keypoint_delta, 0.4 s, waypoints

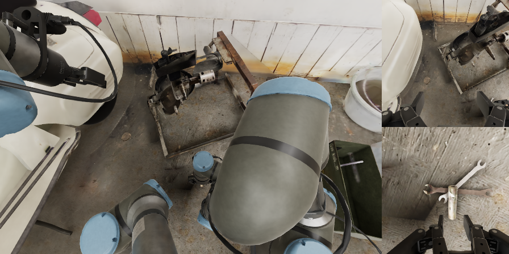R 11 888 166, 0 100 -6, 100 0 2, 37. L -305 323 335, 4 87 49, 99 2 -11, 88. Camera 939, -5 87 50, 100 5 0

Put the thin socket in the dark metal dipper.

R500535498505500500496500500
